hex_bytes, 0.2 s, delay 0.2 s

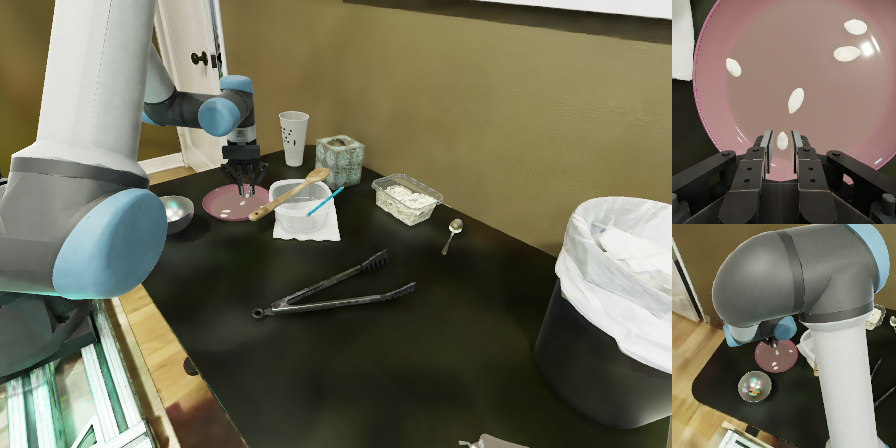R -224 475 833, 1 100 0, -98 1 -21, 17. Camera 501, 4 57 82, 100 -7 0

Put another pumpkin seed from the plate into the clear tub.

7F78047F9800800800D18
